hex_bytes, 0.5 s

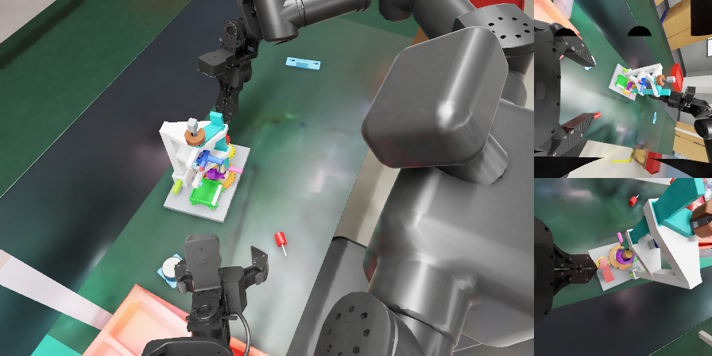R -113 772 660, -20 94 -28, -82 0 58, 0. L -86 696 255, -8 71 70, 99 0 12, 108. Camera 886, 0 85 52, 100 0 0

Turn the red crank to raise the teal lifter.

98886E89B800800800FFF800800800800800800004
